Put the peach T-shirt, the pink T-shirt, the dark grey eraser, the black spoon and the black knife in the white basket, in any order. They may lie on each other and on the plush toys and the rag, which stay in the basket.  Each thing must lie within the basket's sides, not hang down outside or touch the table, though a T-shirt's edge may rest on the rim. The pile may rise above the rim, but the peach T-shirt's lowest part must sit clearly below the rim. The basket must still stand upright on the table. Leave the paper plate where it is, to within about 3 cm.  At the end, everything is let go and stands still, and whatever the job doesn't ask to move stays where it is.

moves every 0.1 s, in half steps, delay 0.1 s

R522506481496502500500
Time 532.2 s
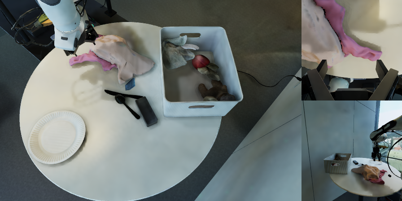C562 R429665396494596529420513442088e386570482

R547510461494504499500
R547510461494504499500
R562512453494506499500
R571512444492508499500
R582512435490508499500
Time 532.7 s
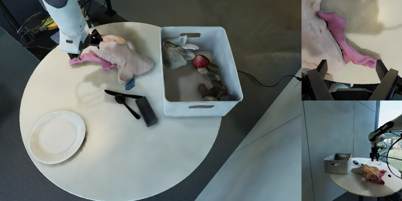C562 R435667391495597525419511442087e389570478

R587514430490510499494
R589514428490510499494
R589516426490510499494
R567510446494508499500
R567510446494508499500
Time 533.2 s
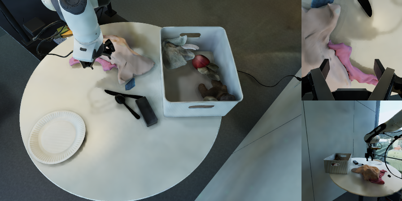C562 R449671380496598518418507444081e397570469

R571510442492508499500
R580510433490510497500
R564508449492508497500
R567510446494508497500
R571510442492508497500
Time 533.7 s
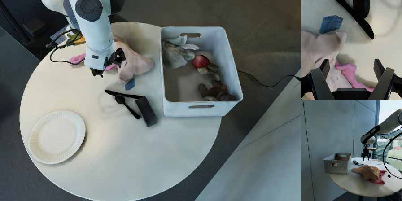C562 R459673371497599513416505446081e404571462

R582512433490510497500
R566510450494508499500
R569512448494508499493
R573512442492508497493
R582512433490510497494
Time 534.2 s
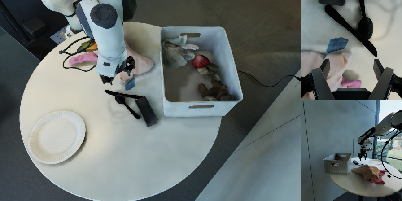C562 R470675362498600508415502448074e411573455

R567510448492508497500
R569516446492508497500
R573520442492510497500
R576520439490510497500
R564518449492508497500
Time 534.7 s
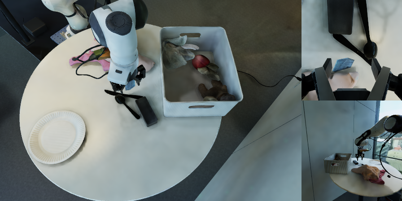C562 R481678353499600502413500451074e419577449

R556524456496508498500
R546526465498506498500
R540526469498506498500
R538524472500506498500
R535522476500506498500
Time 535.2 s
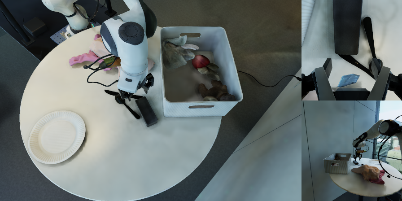C562 R487683348499600500412499453074e424581443

R531516479500506498500
R528514481500506498500
R528512483
R528510485
R526510485
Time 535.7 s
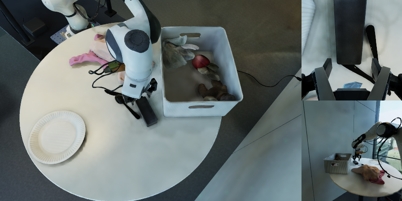C562 R490687345498600500411499454074e427584440

R524508489
R519504490
R517500494
R515498494
R515498496
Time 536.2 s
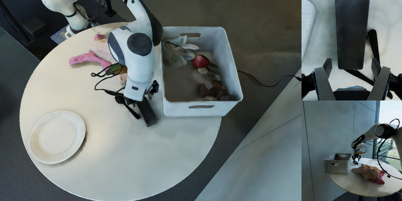C562 R491688344498600500411498454074e429585439

R515498496
R510500497
R508500497
R504500498
hold
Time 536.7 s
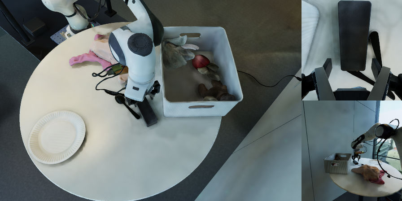C562 R493688344500600500411500455074e429585439

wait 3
R496510500
R494522499
R492532499
R492540499
R490534501
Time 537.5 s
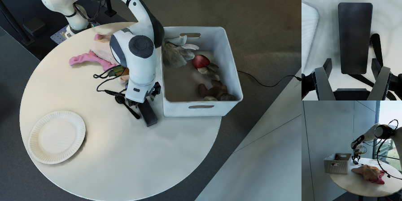C562 R493691343500600500410500455074e430586438

R490526503
R490514503500500498460
R490506503500500498460
R487502505500500498460
R487502505500498500460
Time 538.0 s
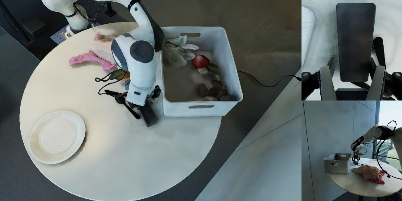C562 R493694343500600500410500456053e431588437

R487502507500498500460
R487502507500498500460
R487502507500498500460
R487500507500498500460
R487500507
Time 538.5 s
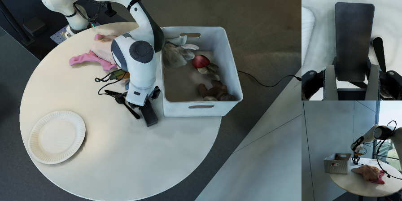C562 R493694343500600500410500456050e431587437

R489500507
R493500505
R496500503
R500470502
R502438500
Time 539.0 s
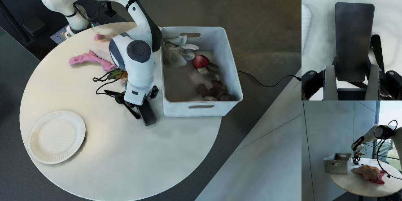C562 R492694343500600500410500455050e429586438

R502396500
R502360500
R502336496
R503328494
R501332492
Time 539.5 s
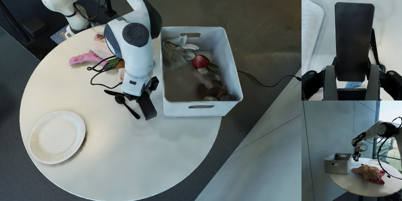C562 R492673345502600500411502455050e426582442

R501340490
R503362488
R504380486
R506422487499502506490
R504456486499502506490
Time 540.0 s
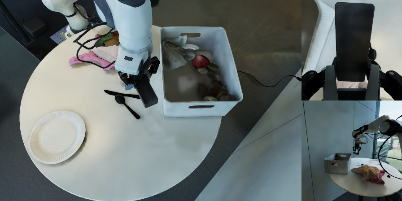C562 R491649345503600500411502454050e423580445

R504480486499504506490
R504492486499504506490
R504492486499504506490
R504492486499504506490
R506492485499504506490
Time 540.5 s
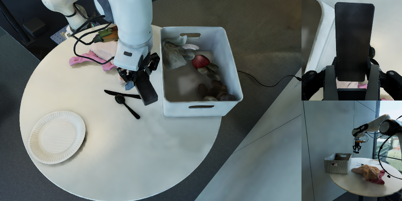C562 R491648345501600501411502454050e424580444

R508488485
R510488487
R507488493
R504492497
R500496502
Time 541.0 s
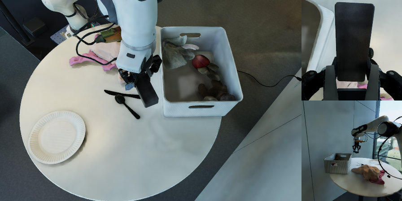C562 R492646343499600500410500456050e425582442

R500498504
R498500504
R498502504
R500502504
R500502504
R500502504
R498502504
R498502504
R498502504
R527500513498506498490
R556498523498514496490
R560498523497516496490
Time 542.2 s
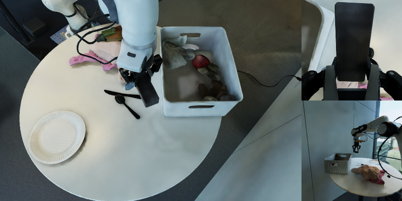C562 R494646344499600500409499458050e426582442

R576498525497520496490
R586496522495522493490
R596496520495526493490
R580496507495520493490
R584498506495520493490
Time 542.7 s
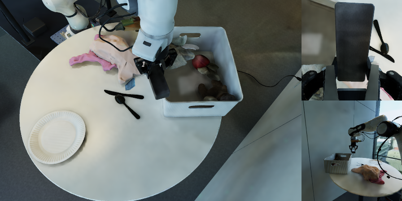C562 R507646352500600499405500470050e430583444

R588498504495522493490
R600498510495526491490
R584498506497520494490
R590498507495520491490
R594498507495522489490
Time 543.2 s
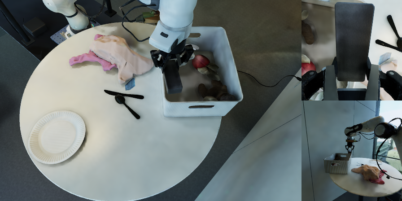C562 R520646356502600497402501483050e435585444

R603498512493524487490
R582498506495518487490
R568526504497514490490
R555554498499512494490
R551572496501512494490
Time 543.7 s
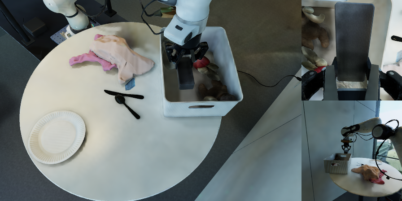C562 R532648360505600493400504494050e440588444

R539590497502508496490
R529598497504506498490
R518600498506504499490
R514574498506502499490
R512574499506502499490
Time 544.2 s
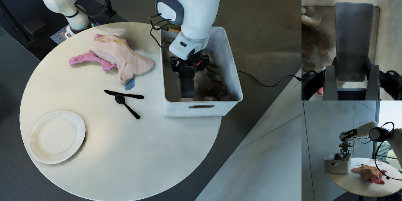C562 R535665359502600495400502497050e444592442

R512576499506502497490
R512580499506502497490
R514572500506502497490
R514566500506502497490
R516554500505502495490
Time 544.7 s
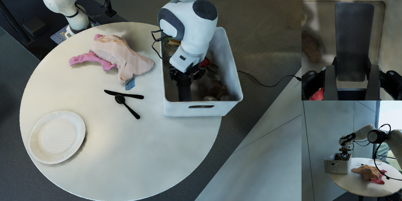C562 R534678359498600497400498497050e446595441

R516546500505502495490
R514538502505502493490
R514532502505502493490
R514528502505502493490
R514526502505502493490
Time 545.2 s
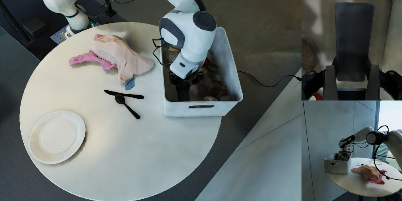C562 R535684359497600498400497497050e448598440

R514526500505502493490
R514526500505502493490
R514524500505502493490
R514518500505502493490
R514512500505502493490
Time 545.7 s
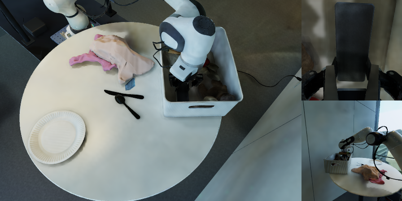C562 R535688360496600498400496497050e449599439

R514506500503502492516
R514504500503502492516
R514504500503502492516
R514504500503502492512
R512504499503502492500
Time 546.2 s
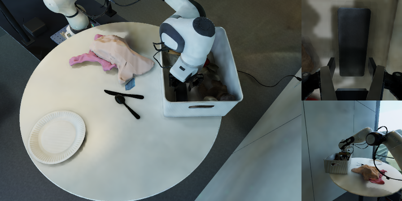C562 R535688360497600499400497497065e449599439

R506504499
R502504498
hold
hold
hold
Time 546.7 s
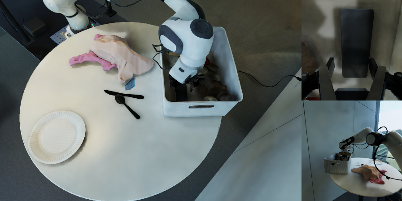C562 R536689359500600500400500498066e448599438

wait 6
R500468500
R500436500496498498500
R500390500495498495500
R496356502495498493500
R491336505495498495500
R489330507495498495500
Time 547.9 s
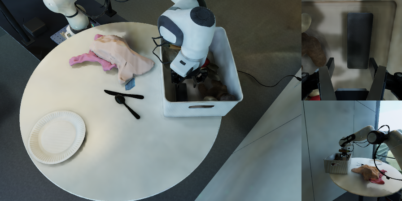C562 R538673359505600497400505498066e445595440

R470344500494494497500
R453360492496490500500
R425406483497482506493
R406444475501474510493
R399476470503470512494
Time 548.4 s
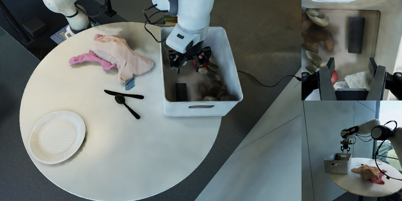C562 R532649357509599494401508491059e439589443

R395496471505468513500
R390504475505468513495
R388506481505468513495
R414500492503476510500
R416506496503476510500
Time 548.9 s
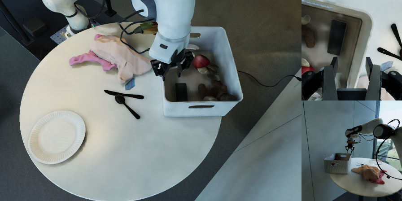C562 R515650350505600498404504472054e433586441

R412512496503472510500
R402520490503468512500
R397534484501472510500
R397542482499478508500
R403550482497480506500
